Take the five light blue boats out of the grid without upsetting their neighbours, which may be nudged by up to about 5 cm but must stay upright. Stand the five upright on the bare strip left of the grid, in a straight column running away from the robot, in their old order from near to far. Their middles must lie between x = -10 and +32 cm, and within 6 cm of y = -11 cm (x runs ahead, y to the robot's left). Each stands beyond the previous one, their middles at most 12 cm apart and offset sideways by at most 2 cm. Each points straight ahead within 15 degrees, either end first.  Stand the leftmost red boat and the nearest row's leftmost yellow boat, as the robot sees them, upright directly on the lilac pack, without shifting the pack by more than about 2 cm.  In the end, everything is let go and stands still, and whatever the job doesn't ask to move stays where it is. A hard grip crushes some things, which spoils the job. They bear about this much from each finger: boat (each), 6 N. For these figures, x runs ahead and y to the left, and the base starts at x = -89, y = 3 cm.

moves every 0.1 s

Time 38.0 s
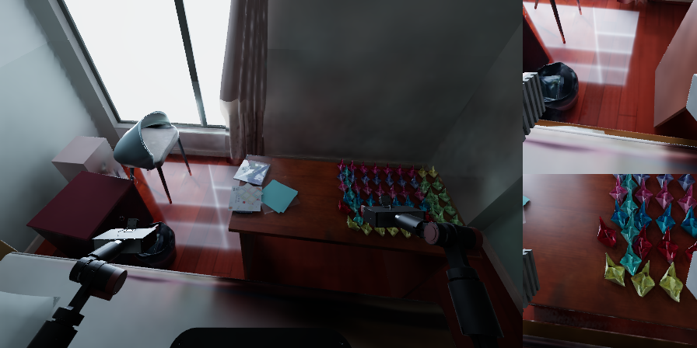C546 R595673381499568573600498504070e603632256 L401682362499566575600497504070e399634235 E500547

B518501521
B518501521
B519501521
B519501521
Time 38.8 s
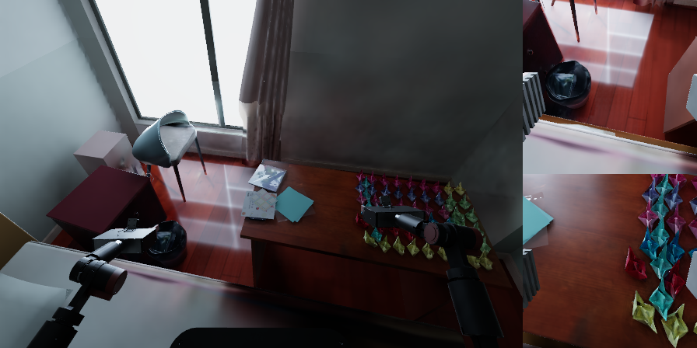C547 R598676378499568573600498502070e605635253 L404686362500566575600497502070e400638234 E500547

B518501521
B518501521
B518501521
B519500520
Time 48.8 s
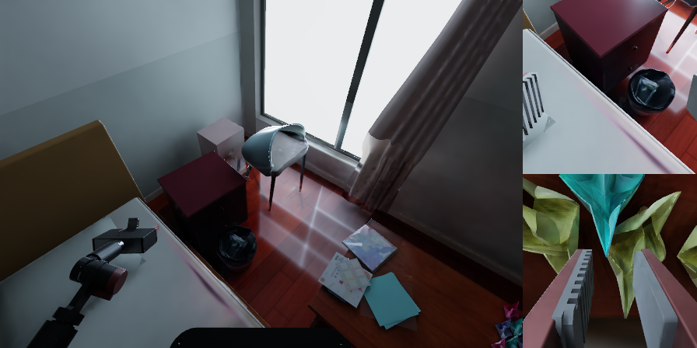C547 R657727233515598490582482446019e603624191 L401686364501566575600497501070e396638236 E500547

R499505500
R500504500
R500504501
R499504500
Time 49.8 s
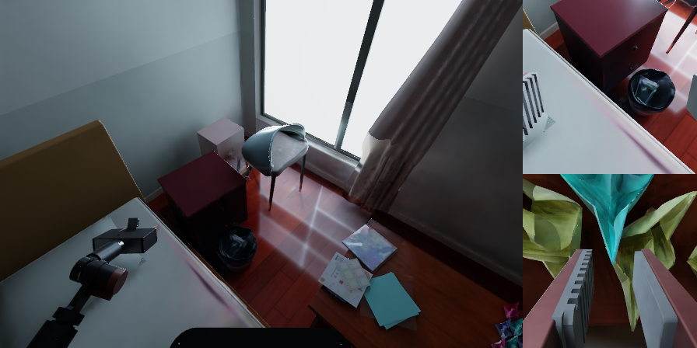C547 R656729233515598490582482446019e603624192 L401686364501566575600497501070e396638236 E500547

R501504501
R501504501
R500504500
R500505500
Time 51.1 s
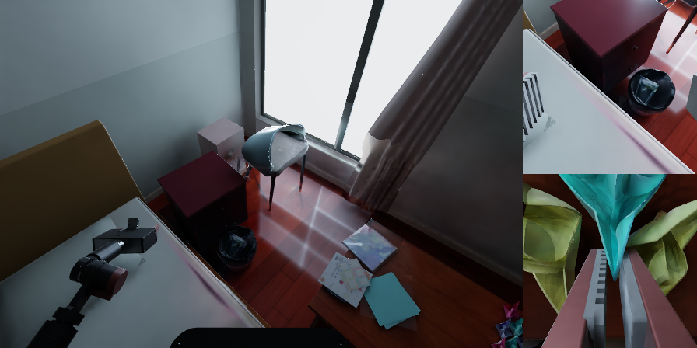C547 R656732233515598490582482446006e603625194 L401686364501566575600497501070e396638236 E500547

hold
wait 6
R501493501e500498497
R503475501e501494490
R504456501501501500500e502488483
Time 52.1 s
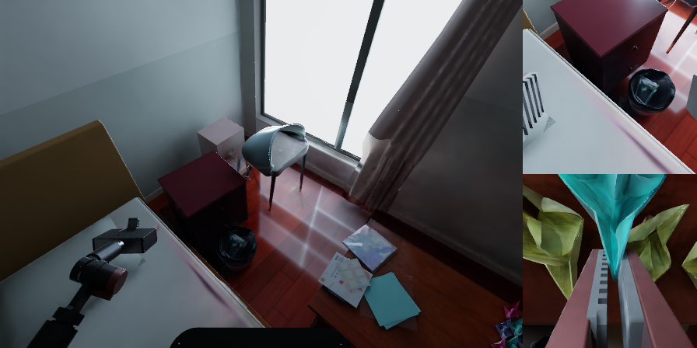C547 R657725234515598491582483446005e604624192 L401686364501566575600497501070e396638236 E500547

R501446499e502485479
R497449498499499500500e502486481
R496466498e502490487
R498487499e501495494
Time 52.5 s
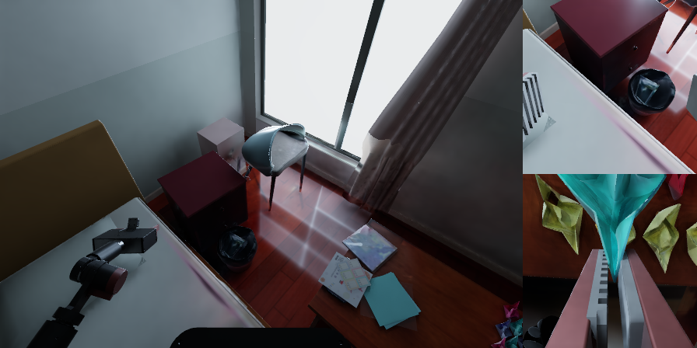C547 R657708234515598491582482446005e605619185 L401686364501566575600497501070e396638236 E500547

R500498499
hold
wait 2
R492507501500502500500e493503502
R470524506499507500500e477513511
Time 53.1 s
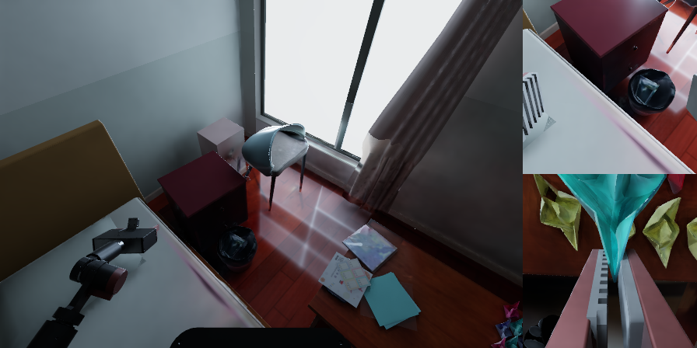C547 R654710234515598489580481443005e602620187 L401686364501566575600497501070e396638236 E500547

R442541516498512500500e458522522
R421546531499512501500e447524532
R415539543501509501500e445520535
R425526546502506500500e453513532
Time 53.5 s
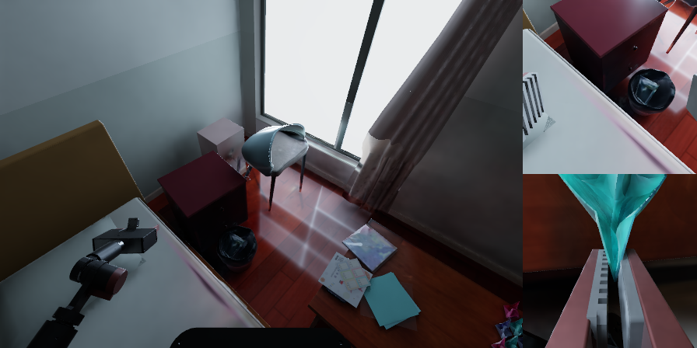C547 R623726247512598486570481431005e583628198 L401686364501566575600497501070e396638236 E500547

R451513533502503500500e469507522
R481504514e487502509
R496501503
R500500500
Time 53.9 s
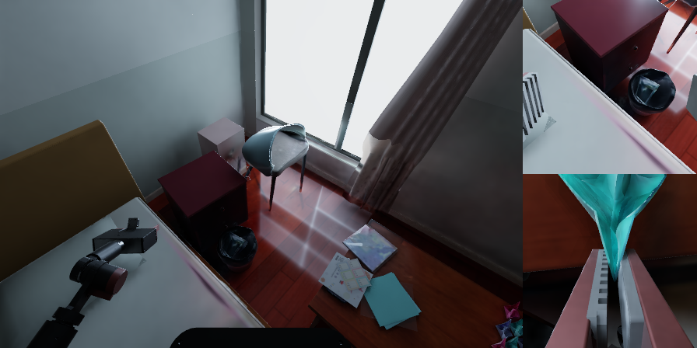C547 R614728254512598487569483430005e576629203 L401686364501566575600497501070e396638236 E500547

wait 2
R500502500
R500504500
R500504500
R500504500
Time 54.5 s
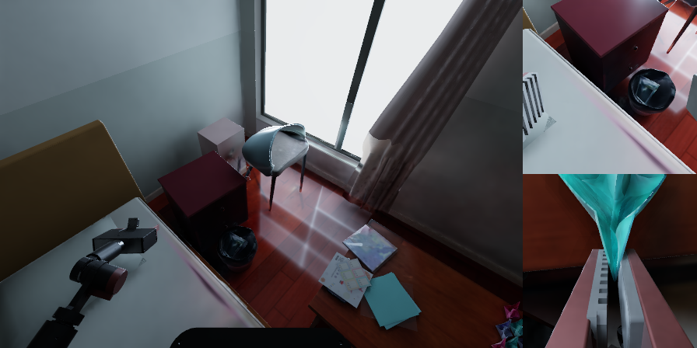C547 R614730253512598487569482430005e577630203 L401686364501566575600497501070e396638236 E500547

R500504500
R500504500
R501505500
R501503500
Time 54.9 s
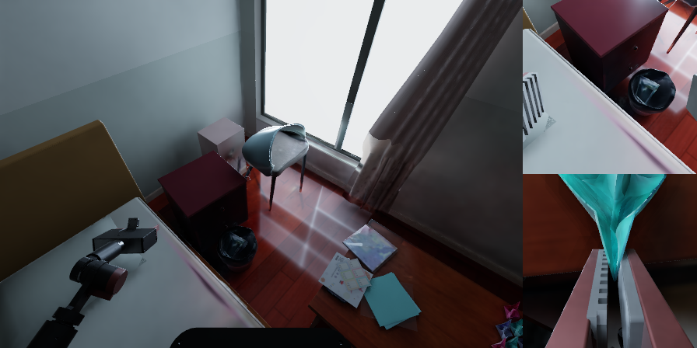C547 R614731253512598487569482430005e577630204 L401686364501566575600497501070e396638236 E500547

hold
hold
hold
hold
R500494500500500500513
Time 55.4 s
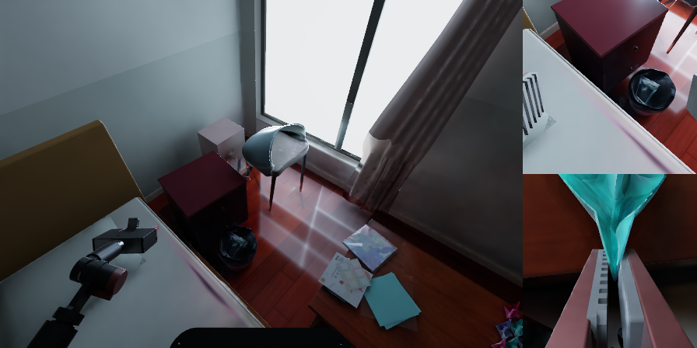C547 R614731253512598487569482430008e577630203 L401686364501566575600497501070e396638236 E500547

R500488500500500500513
R500486500500500500507
R499486500
R499491500
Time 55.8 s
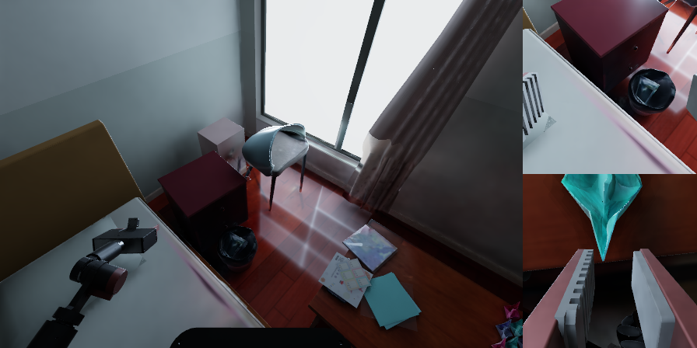C547 R615725254513598488569482430018e576629202 L401686364501566575600497501070e396638236 E500547

R500492499
R500488499
R500486500
R499486500
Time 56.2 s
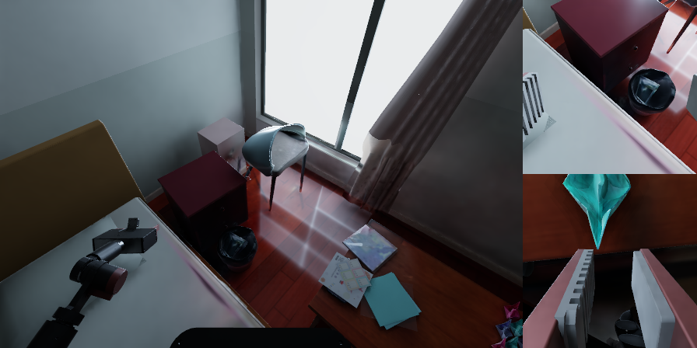C547 R615720254513598488569482429018e576629201 L401686364501566575600497501070e396638236 E500547

R499492500
R500498500
hold
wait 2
R505503497e504501500
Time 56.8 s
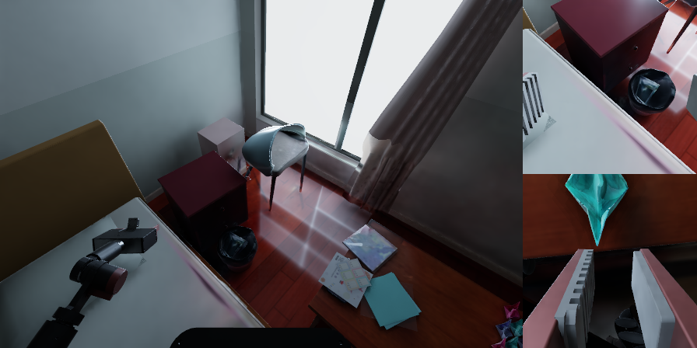C547 R615719254512598488569483430018e577629201 L401686364501566575600497501070e396638236 E500547

R522510493500498502500e516503500
R544516489500497504500e532506502
R563517488502499505500e544506504
R576512491505500504500e550503504
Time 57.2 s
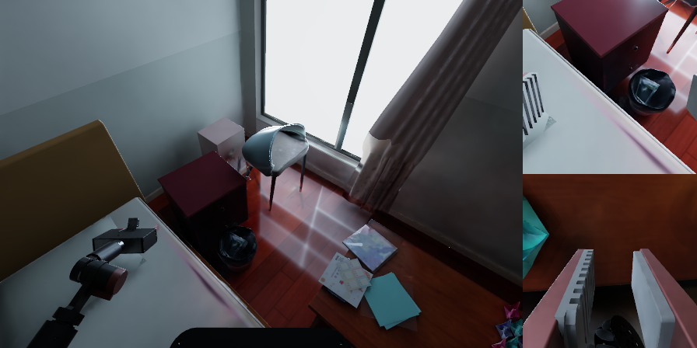C547 R634726248506599489572488432018e590630202 L401686364501566575600497501070e396638236 E500547

R582503498509501502500e551500505
R578495504511502501500e547497505
R565490506510503500500e538496505
R542491505507502499500e523497504
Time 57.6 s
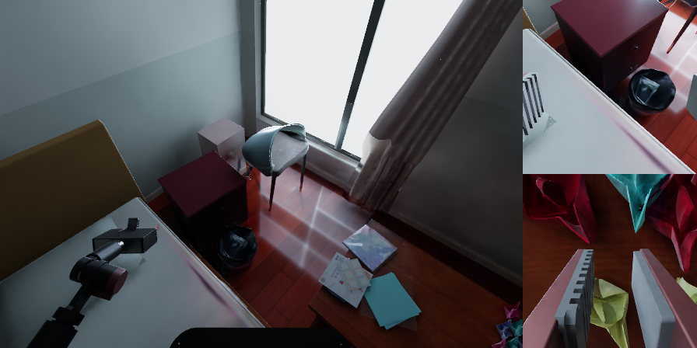C547 R664724249505600503571499429018e607629203 L401686364501566575600497501070e396638236 E500547

R516496502e509499501
R502500501
hold
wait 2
R501506499500499500500e501501502
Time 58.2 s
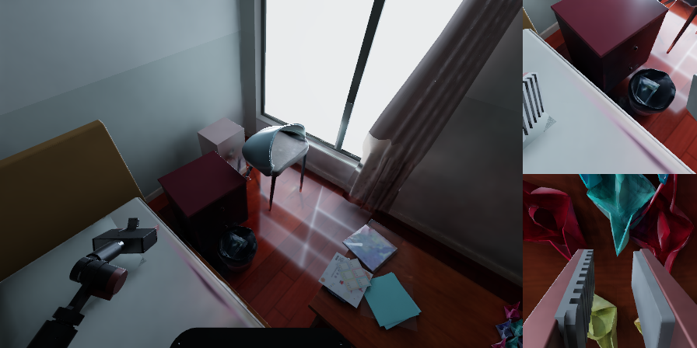C547 R666724250505600505571500429018e609629204 L401686364501566575600497501070e396638236 E500547

R502516498500497500500e503502505
R502518498500497500500e504502506
R501509499e502501503
hold
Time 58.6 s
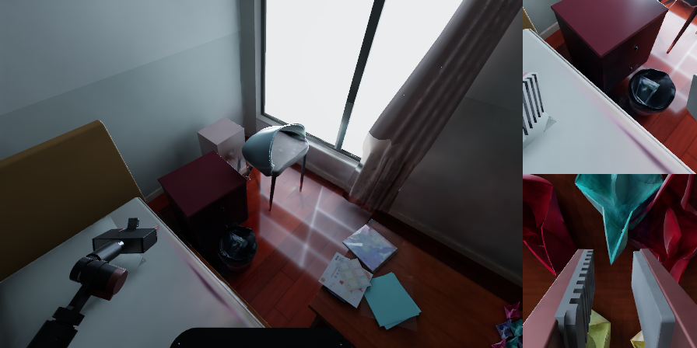C547 R666729248505600505572500431018e609629205 L401686364501566575600497501070e396638236 E500547

hold
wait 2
R501502501
R501504501
R501504501
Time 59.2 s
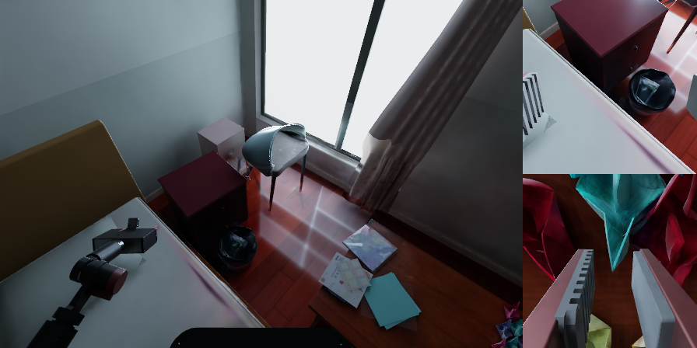C547 R666730249505600505573500431018e610630206 L401686364501566575600497501070e396638236 E500547

R500504501
R501504501
R501504501
R501504501
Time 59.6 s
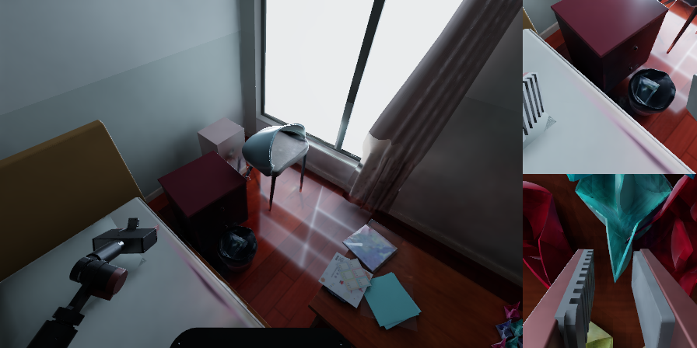C547 R666731250505600505572500431018e610630207 L401686364501566575600497501070e396638236 E500547

R500503501
hold
hold
hold
hold
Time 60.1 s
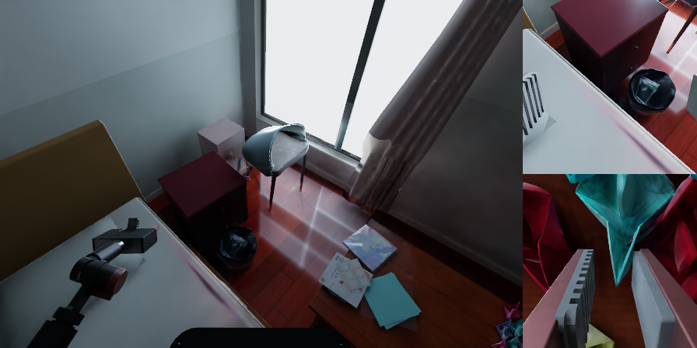C547 R667732250505600505573500431018e610630207 L401686364501566575600497501070e396638236 E500547

R501500500500499500490
R500500500500499500490
R500500500500500500495
hold
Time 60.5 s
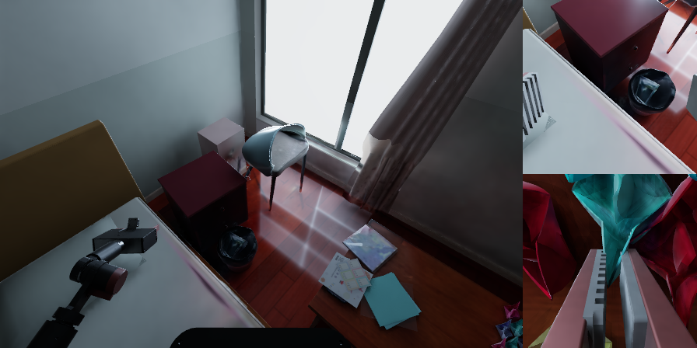C547 R667732250505600505573500432006e610630207 L401686364501566575600497501070e396638236 E500547

hold
hold
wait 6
R501493500e500499498
R504474501e501496491
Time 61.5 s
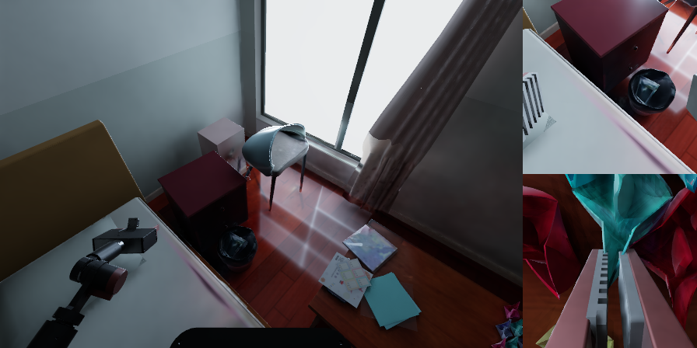C547 R667731250505600505574500432005e610630207 L401686364501566575600497501070e396638236 E500547

R504455501e502493485
R501446500e502491481
R497450498e502491482
R497467498e501494488
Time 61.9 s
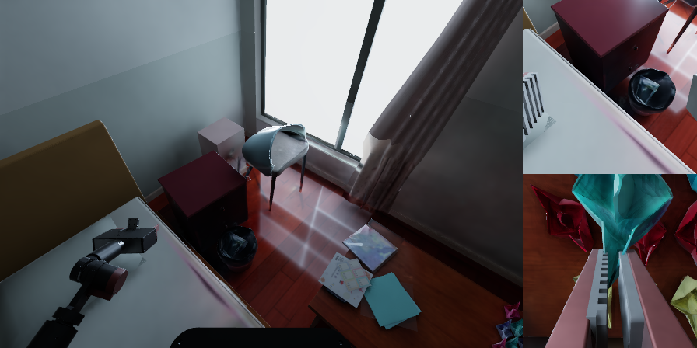C547 R667709251505600506574500432005e611627200 L401686364501566575600497501070e396638236 E500547

R498487498e500498495
R499497499
hold
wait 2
R491509504499501500500e494504504
